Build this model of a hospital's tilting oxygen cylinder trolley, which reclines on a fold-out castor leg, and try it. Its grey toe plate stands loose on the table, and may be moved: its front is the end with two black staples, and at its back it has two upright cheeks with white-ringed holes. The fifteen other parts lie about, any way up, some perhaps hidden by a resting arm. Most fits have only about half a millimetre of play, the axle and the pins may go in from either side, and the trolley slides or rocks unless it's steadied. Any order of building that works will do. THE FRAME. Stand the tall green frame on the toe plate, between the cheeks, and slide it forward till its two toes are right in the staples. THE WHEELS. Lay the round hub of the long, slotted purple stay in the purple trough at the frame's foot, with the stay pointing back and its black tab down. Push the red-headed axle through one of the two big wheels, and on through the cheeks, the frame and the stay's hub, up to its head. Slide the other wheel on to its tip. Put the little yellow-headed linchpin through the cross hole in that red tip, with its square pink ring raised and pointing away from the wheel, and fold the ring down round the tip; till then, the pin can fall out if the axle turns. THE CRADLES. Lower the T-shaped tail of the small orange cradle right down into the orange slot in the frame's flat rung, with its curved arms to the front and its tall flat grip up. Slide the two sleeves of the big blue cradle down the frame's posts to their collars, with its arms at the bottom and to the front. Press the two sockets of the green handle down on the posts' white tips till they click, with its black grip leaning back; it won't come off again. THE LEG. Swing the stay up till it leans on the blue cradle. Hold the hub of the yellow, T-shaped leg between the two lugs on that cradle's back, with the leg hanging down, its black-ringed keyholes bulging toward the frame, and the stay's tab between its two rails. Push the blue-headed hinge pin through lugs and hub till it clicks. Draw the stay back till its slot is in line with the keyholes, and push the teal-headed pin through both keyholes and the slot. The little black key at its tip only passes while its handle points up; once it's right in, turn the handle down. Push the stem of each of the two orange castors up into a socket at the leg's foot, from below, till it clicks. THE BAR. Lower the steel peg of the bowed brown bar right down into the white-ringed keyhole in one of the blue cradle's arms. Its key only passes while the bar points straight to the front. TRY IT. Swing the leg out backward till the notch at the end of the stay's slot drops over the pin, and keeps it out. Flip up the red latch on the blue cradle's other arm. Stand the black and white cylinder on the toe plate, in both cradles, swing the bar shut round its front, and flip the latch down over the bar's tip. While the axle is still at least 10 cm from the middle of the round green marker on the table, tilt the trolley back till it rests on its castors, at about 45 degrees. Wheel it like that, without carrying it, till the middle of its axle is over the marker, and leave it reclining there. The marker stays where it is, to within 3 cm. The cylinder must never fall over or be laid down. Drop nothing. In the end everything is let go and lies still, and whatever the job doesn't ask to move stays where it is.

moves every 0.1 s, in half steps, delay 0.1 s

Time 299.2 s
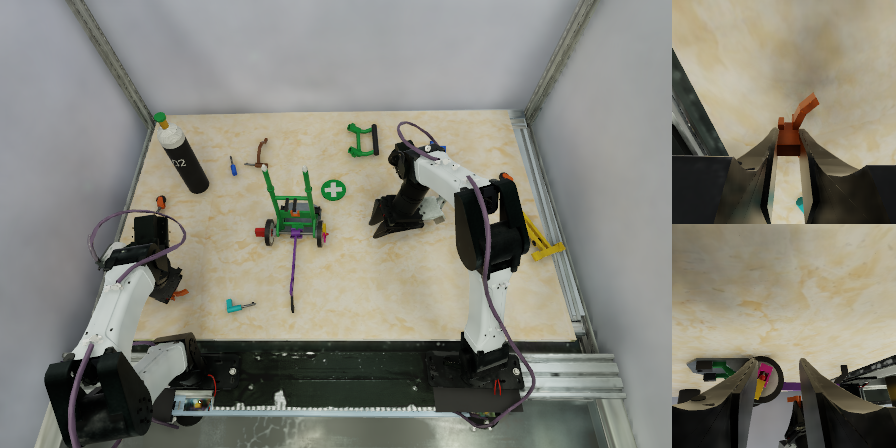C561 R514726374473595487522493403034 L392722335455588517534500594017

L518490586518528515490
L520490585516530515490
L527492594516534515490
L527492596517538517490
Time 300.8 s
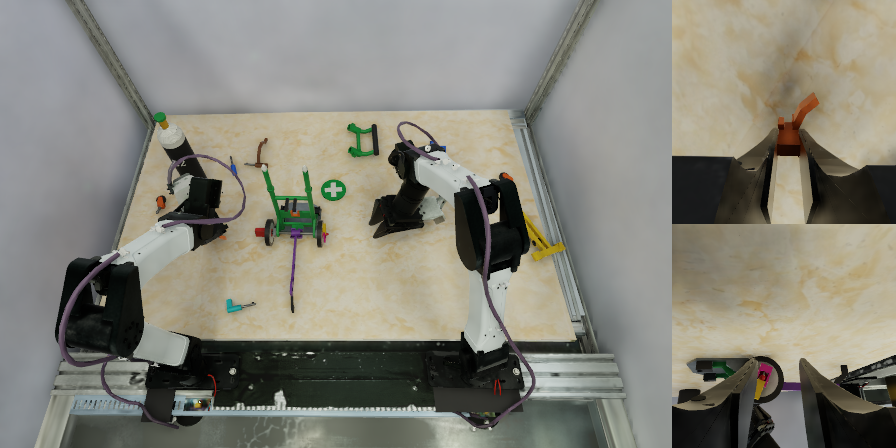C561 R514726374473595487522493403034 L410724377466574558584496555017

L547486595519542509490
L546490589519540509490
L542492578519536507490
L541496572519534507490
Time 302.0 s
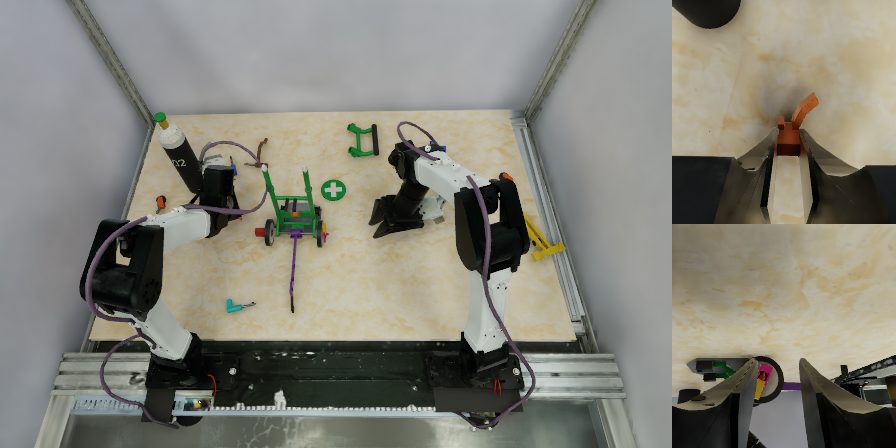C561 R514726374473595487522493403034 L418728397480566572596499528017

L521508522508514503490
L520510515506512503490
L517510509504512503490
L515510505502510502490
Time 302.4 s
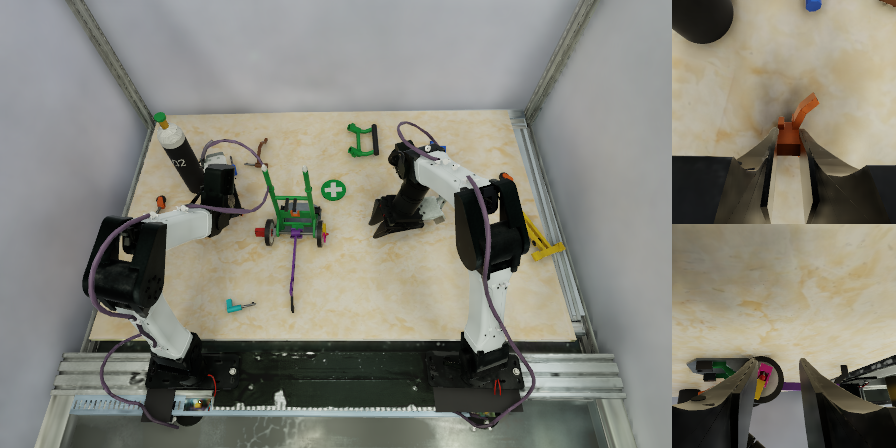C561 R514726374473595487522493403034 L419728399480564574596498527017

L516512503502510502490
L516510503502510502490
L514510500500508502490
L509512497498506502490
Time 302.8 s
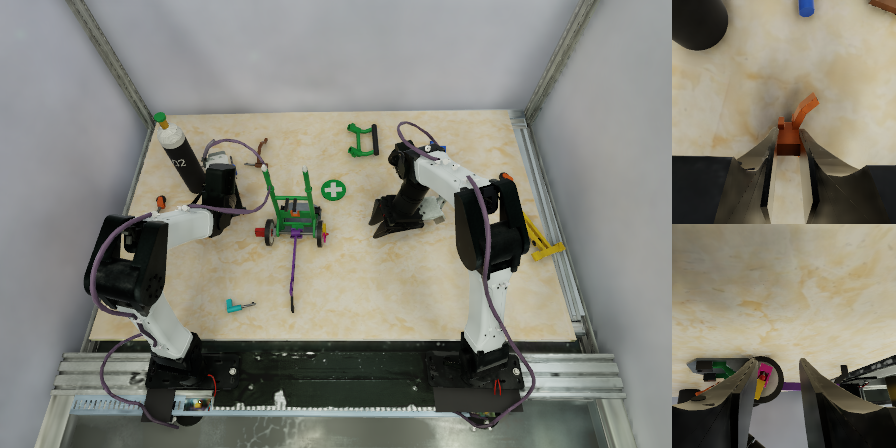C561 R514726374473595487522493403034 L419728400481563576597499525017

L505512493
L502512490
L500512490
L500512490
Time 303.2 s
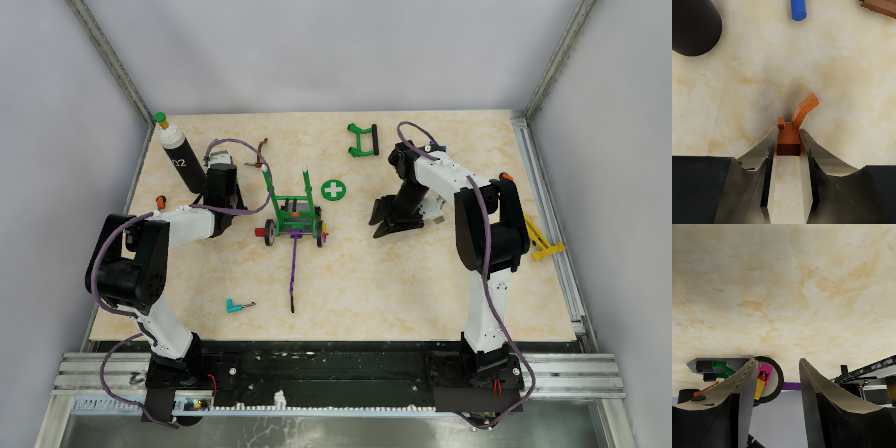C561 R514726374473595487522493403034 L420728401482562577597499523017

L500512490
L500512490
L500512490
L500512490
L500512490496500499522
L500512490496500499522
L500510490496500499519
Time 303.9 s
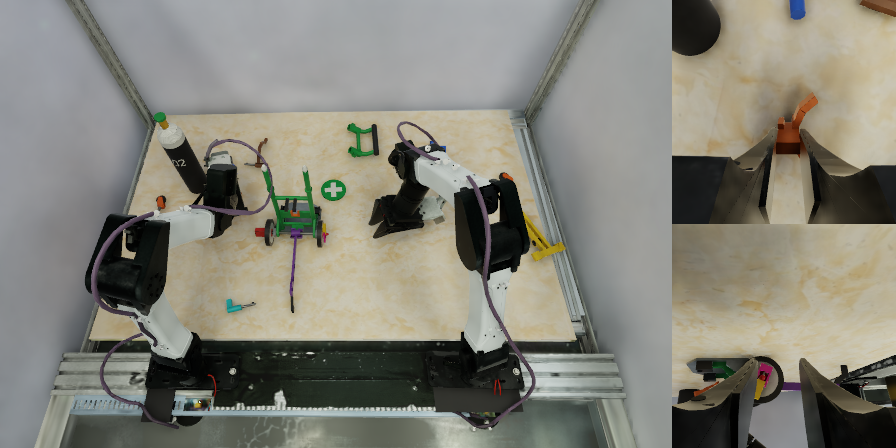C561 R514726374473595487522493403034 L421730400484563576598499522028

L497486508
L497468520512496500500
L497468520510496500500
L497470520510496500500
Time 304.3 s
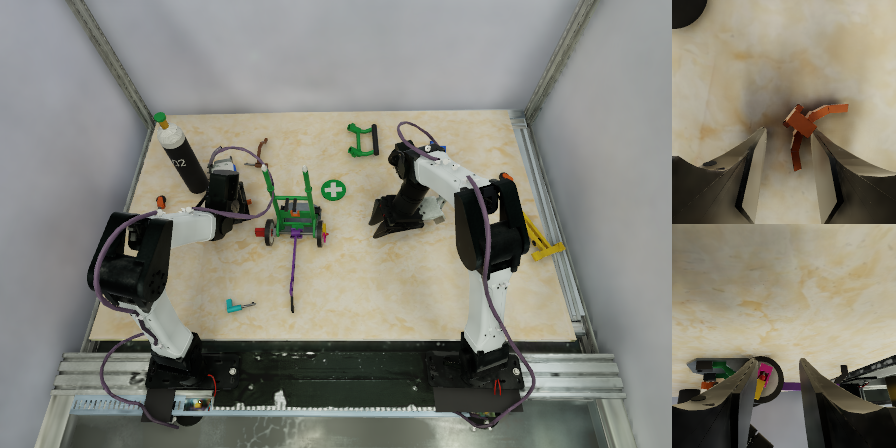C561 R514726374473595487522493403034 L421734397484567573598500521038

L496454524510496500500
L497440530510496500500
L498430526506498499500
L497430518500498498500
L497432506486500498500
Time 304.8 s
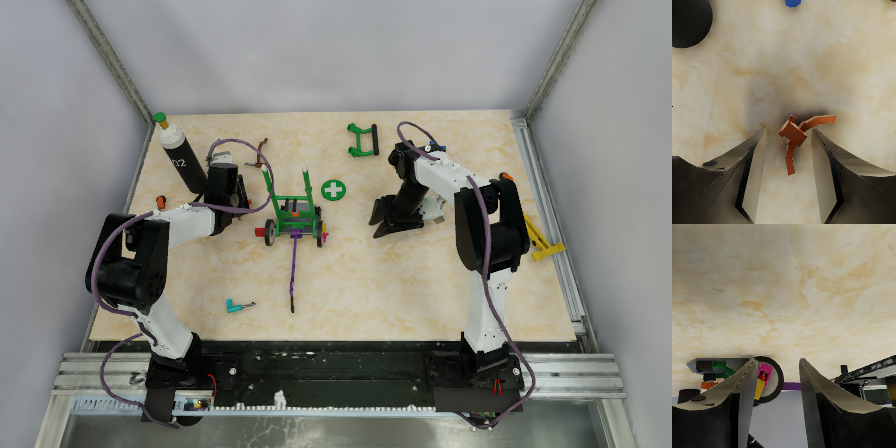C561 R514726374473595487522493403034 L422728400485565574598499521038

L498432500474502496500
L497440495463504494500
L492452487455506492500
L488488476447506491500
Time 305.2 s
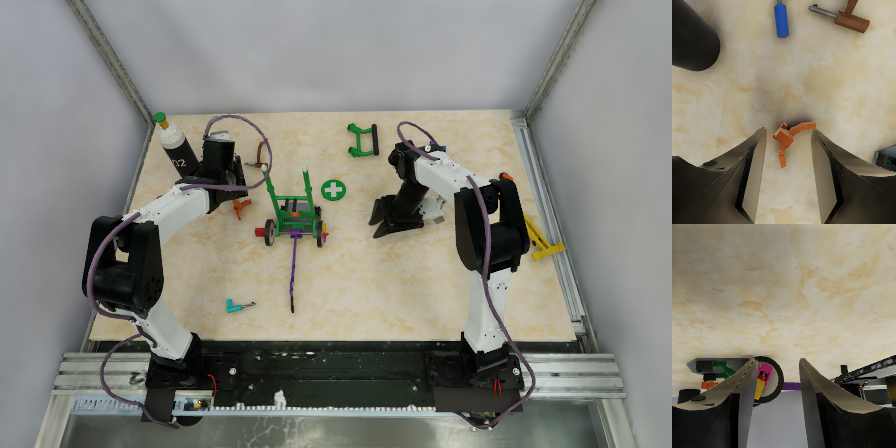C561 R514726374473595487522493403034 L423715404487570570598499519038

L488530465439506490500
L490554460446504493500
L493552458460504495500
L496534465476504498500
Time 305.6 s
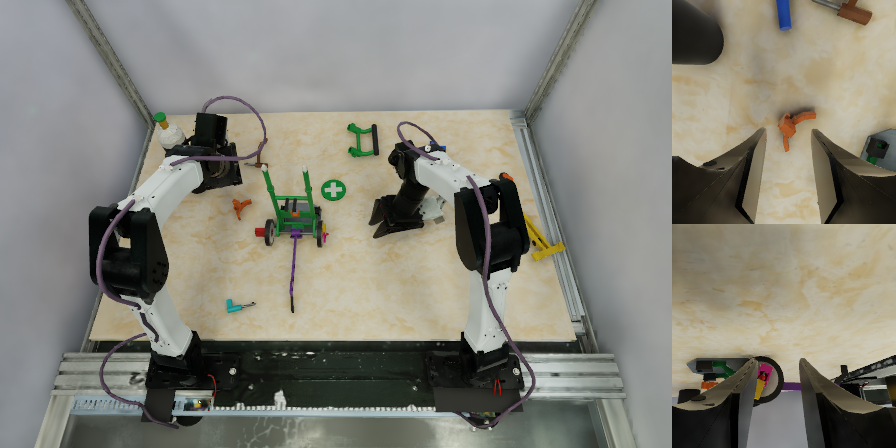C561 R514726374473595487522493403034 L421714402491584553598499518038

L497514483488502498500
L495510491492502499500
L495508495494502499500
L494506499
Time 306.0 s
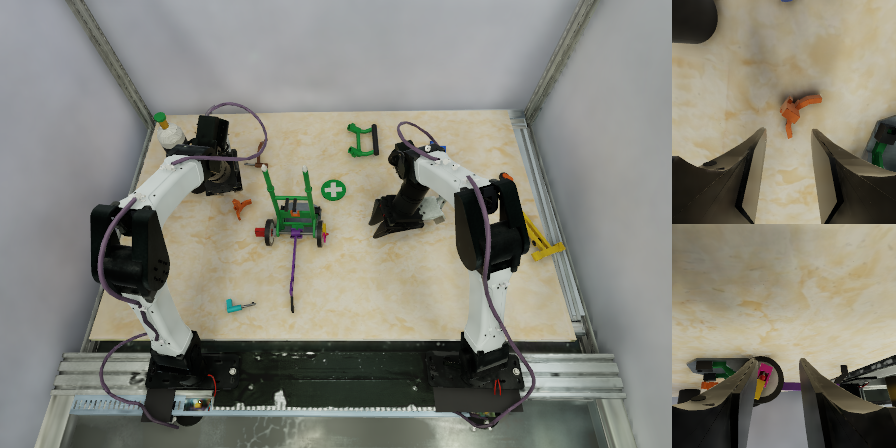C561 R514726374473595487522493403034 L422715400492586550598499518038

L496504501
L497504504
L500504502
hold
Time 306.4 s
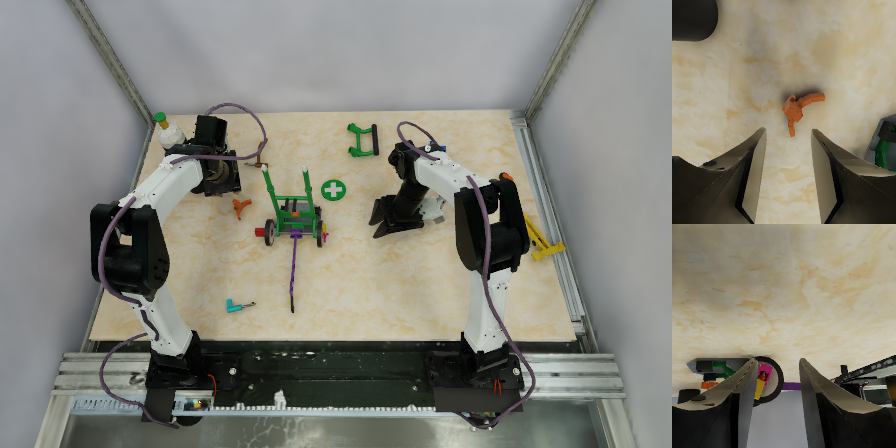C561 R514726374473595487522493403034 L421716400492587549598499517038

hold
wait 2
L504500503494514501500
L506500503485528504500
L510500504479540505500
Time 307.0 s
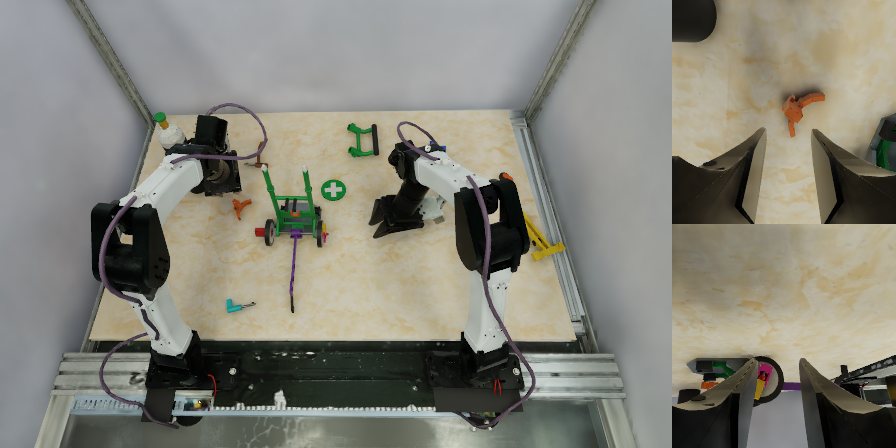C561 R514726374473595487522493403034 L421715401494588548599500513038

L509502497475548504500
L508506487471552505500
L509508483469554505500
L509514481469556503500
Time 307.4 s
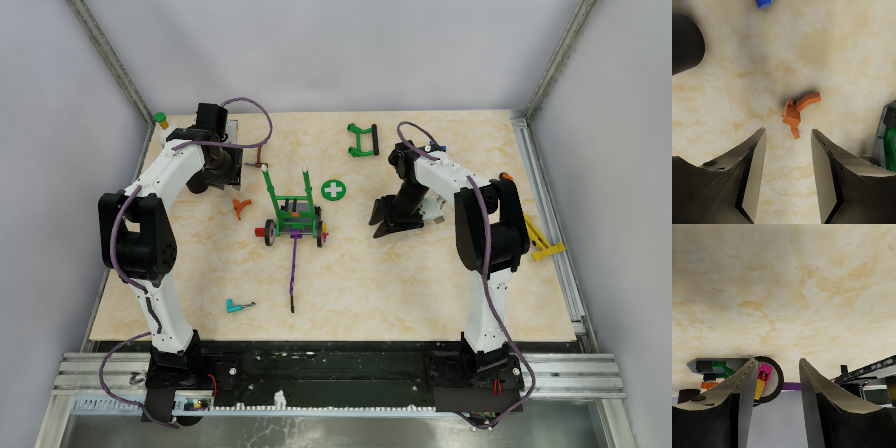C561 R514726374473595487522493403034 L422715404501592540600503491038

L510520477469556503500
L507526473471546501500
L506526475478536500500
L504524476482528499500
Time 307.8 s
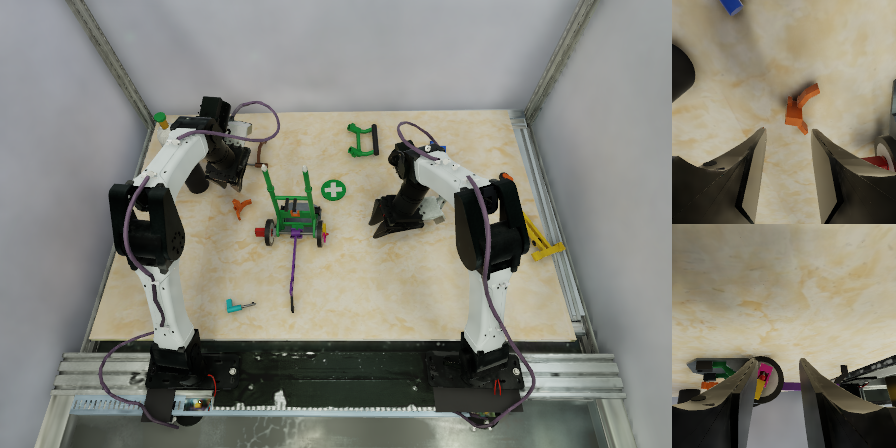C561 R514726374473595487522493403034 L423717404507595529596502470038

L505520481486524498500
L504518487488520498500
L504512488490514498500
L504508488492508499500
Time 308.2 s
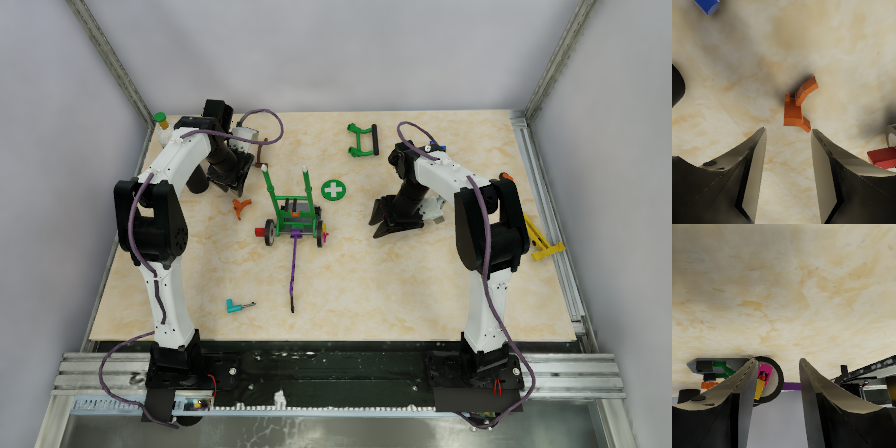C561 R514726374473595487522493403034 L423720402509597523592501460038

L504504488494506497500
L504500488496504497500
L504500488
L504500488
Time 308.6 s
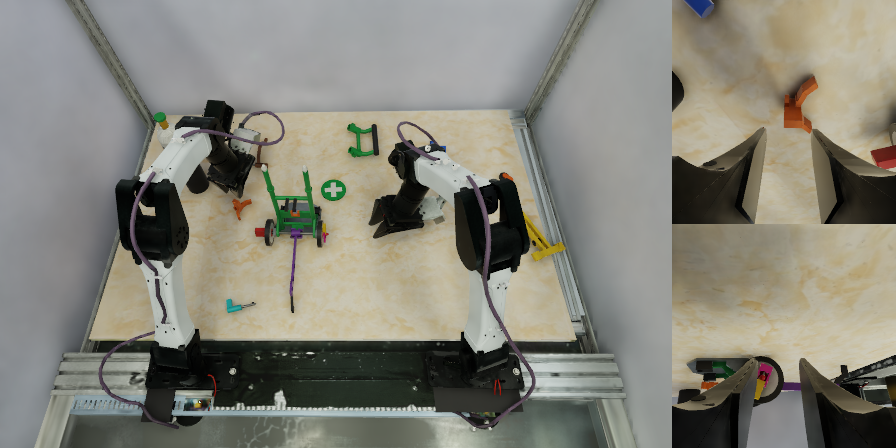C561 R514726374473595487522493403034 L423721402510597522591501458038

L504500488
L502500490
L501500492
L501500494
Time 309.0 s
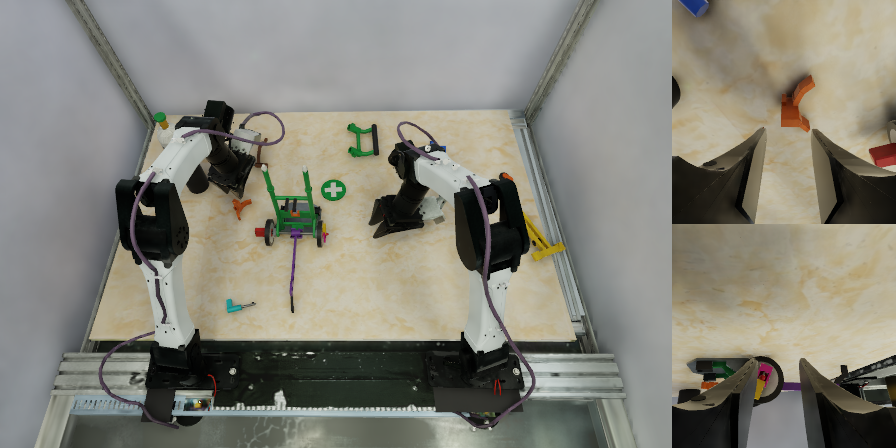C561 R514726374473595487522493403034 L424721402511597521590499457038

L499500494
L499500496
L499500496
hold
hold
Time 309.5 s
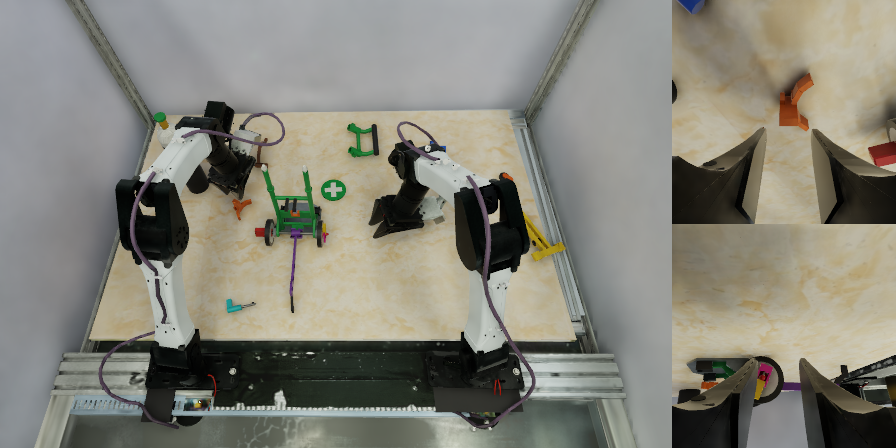C561 R514726374473595487522493403034 L424721401511597520590499457038

hold
L500496502
L500496502
L500494502
L500512502
L500524500504500499500
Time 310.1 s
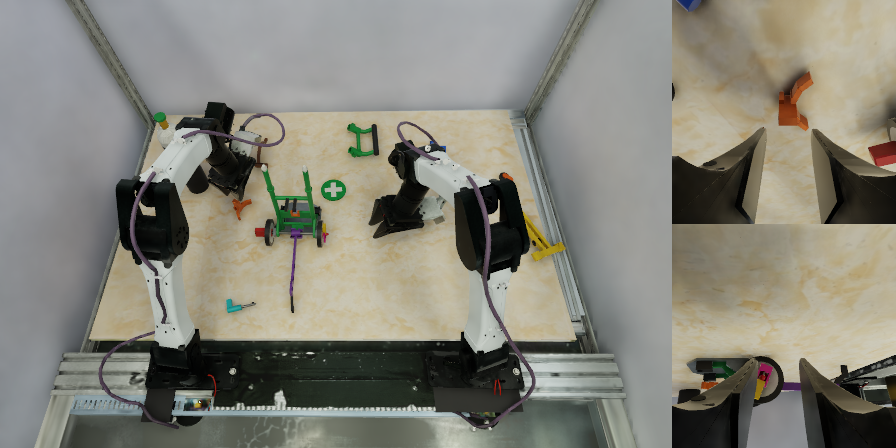C561 R514726374473595487522493403034 L424722401511598519590499457038

L500534502
L500522510509500497500
L503512521512500498500
L502508525512500498500
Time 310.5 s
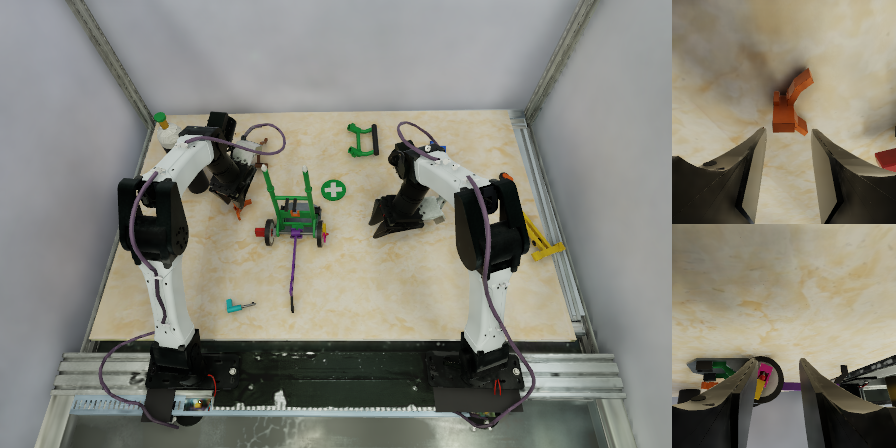C561 R514726374473595487522493403034 L423727398511598517590498457038

L503510521511500498500
L503508519511500498500
L501510516509500497500
L502512514508500499500
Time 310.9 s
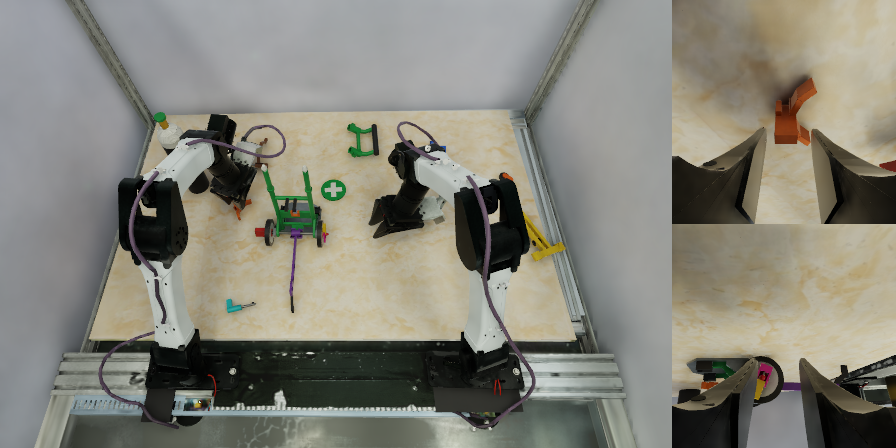C561 R514726374473595487522493403034 L423730398511598519590498457038

L502510514508500499500
L504508515508500499500
L504502515506502499500
L503496517506500499500
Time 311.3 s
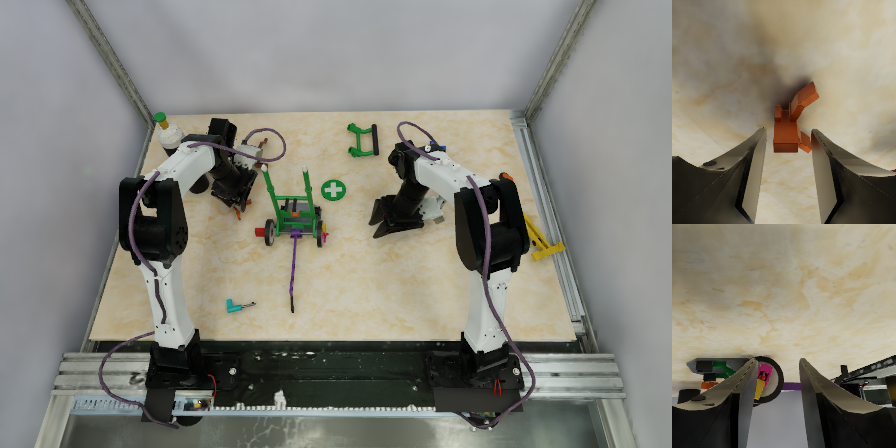C561 R514726374473595487522493403034 L423732398511598519590498457038

L503496517506500499500
L503496517506500499500
L503496517506500499500
L502496514506500499500
L502496512
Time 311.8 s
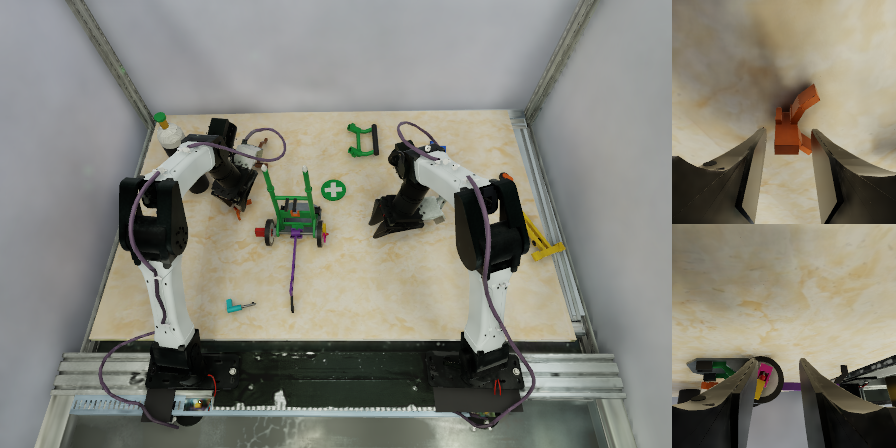C561 R514726374473595487522493403034 L423732399511597520590498457038

L502496511
L501496506
L501498504
L501498504
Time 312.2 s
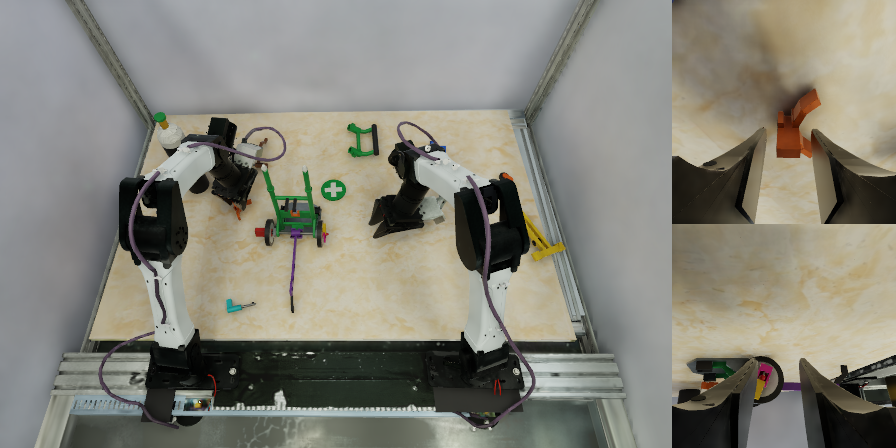C561 R514726374473595487522493403034 L423732400511597522590499457038

L501498504
hold
hold
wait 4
L500502498500500500469
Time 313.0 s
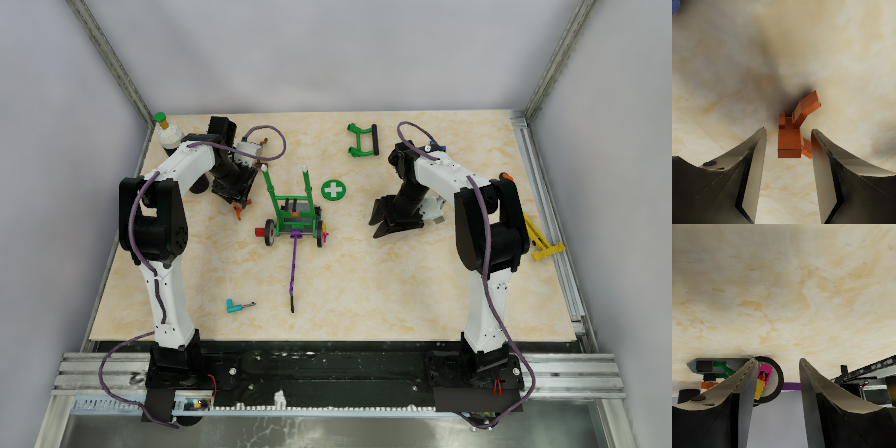C561 R514726374473595487522493403034 L424731400512597522590499457038

L500502498498500500469
L500502498498500500479
L500502498498500500491
L499502496498500500491
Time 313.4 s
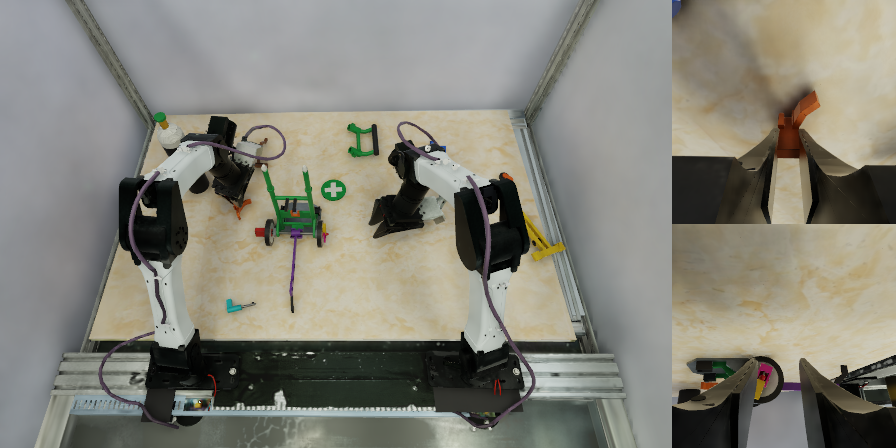C561 R514726374473595487522493403034 L424731401512597523590499457017

L499504496498500500491
L499490496
L501476496
L501462496
L499454496
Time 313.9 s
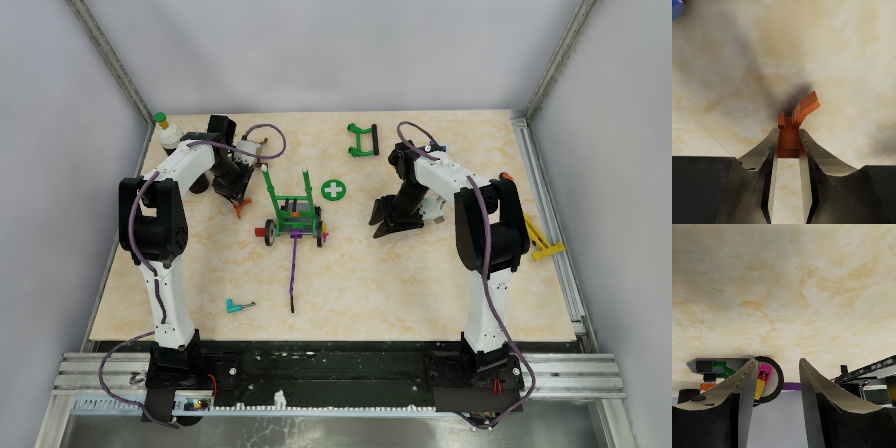C561 R514726374473595487522493403034 L424729401512597523590499457017

L499450492
L498450488
L498460486
L498472486
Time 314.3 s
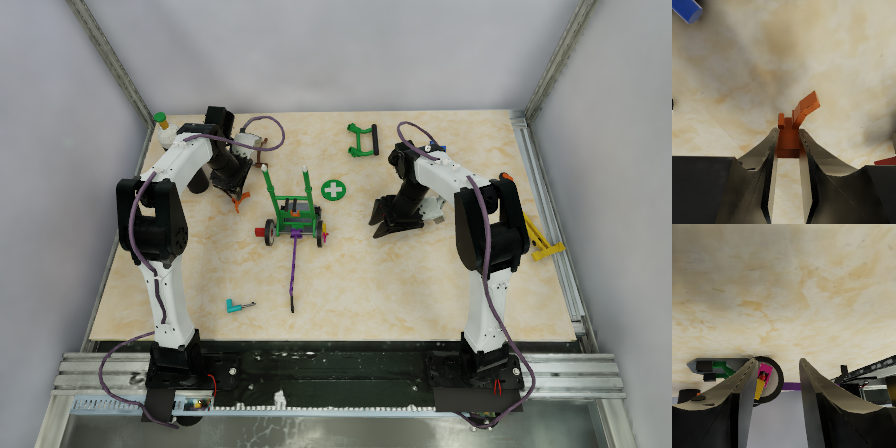C561 R514726374473595487522493403034 L424724402512597523590499457017

L498480486
L500480490
L499480494
L499480494
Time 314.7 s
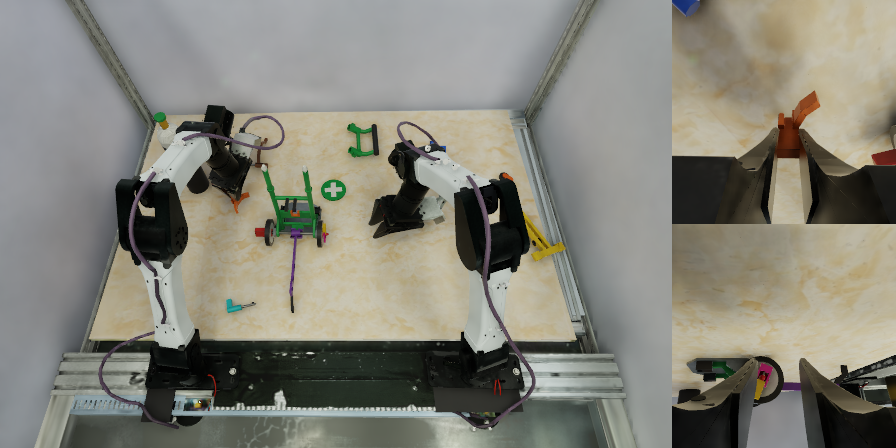C561 R514726374473595487522493403034 L424724401512597521590498457017

L499480496
L500484498
L500492500
hold
